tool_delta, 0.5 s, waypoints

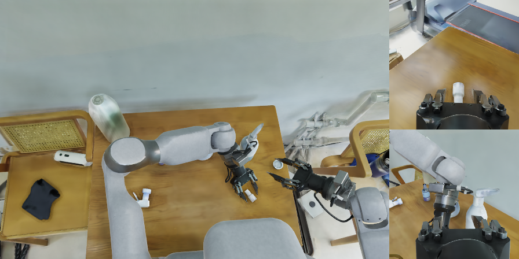R 260 978 307, -73 46 51, 57 0 82, 55. L 216 1182 250, 42 72 -55, -80 1 -61, 50. Camera 1198, 0 91 41, 100 0 0

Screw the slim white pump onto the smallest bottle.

R500500500500500500515 L500499499500500500456
